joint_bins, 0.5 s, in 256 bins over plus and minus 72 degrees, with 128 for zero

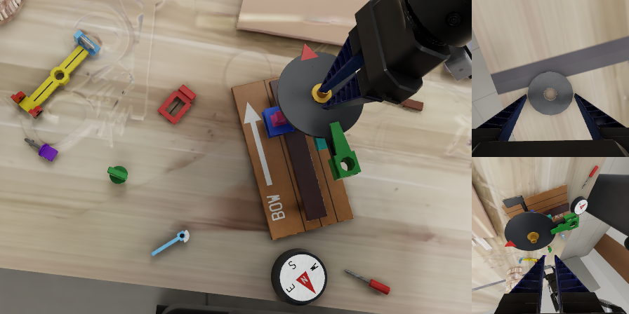R joints -78 -31 55 -77 -100 86 56, 322 53 216, -34 33 -88, -94 -13 31, 22. L joints 9 72 -10 -71 66 50 27, 199 656 16, 9 29 -95, 96 -27 1, 103. Camera 126 220 847, 17 -10 -98, 9 -99 12

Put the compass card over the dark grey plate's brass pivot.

128 128 128 128 128 128 128 52 128 127 127 129 128 127 129 138
